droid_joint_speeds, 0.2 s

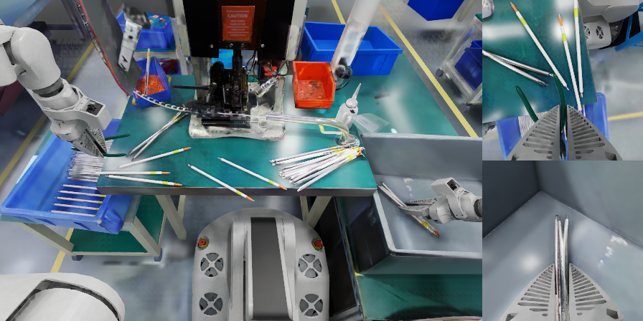R joints -88 -62 -3 -67 20 -18 56, 464 -527 -229, 43 31 -85, 57 -82 -1, 22. L joints -65 65 165 -88 -19 -6 -70, 487 476 63, 7 1 -100, -97 22 -6, 10. Camera 23 76 660, 59 0 -81, 0 -100 0

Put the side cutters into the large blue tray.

[-0.02, -0.01, 0.02, -0.02, 0.01, -0.01, 0.00, 1.00, -0.01, 0.30, -0.07, 0.24, 0.22, -0.03, -0.10, 1.00]
